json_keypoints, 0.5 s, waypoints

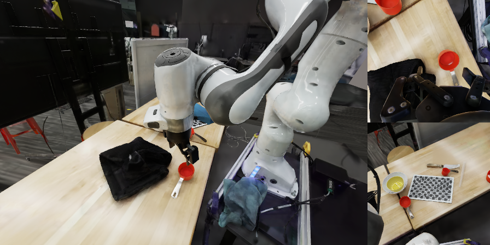R 247 273 105, 7 -26 -96, -97 19 -12, 89. Camera 32 588 474, 48 -71 -52, -80 -60 8
{"arm": {"points": [238.9, 304.3, 220.2, 300.0, 262.8, 111.0, 193.4, 283.7, 98.2]}}

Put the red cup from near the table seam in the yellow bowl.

{"arm": {"points": [212.1, 306.1, 199.6, 272.7, 269.0, 88.5, 164.6, 282.4, 78.9]}}
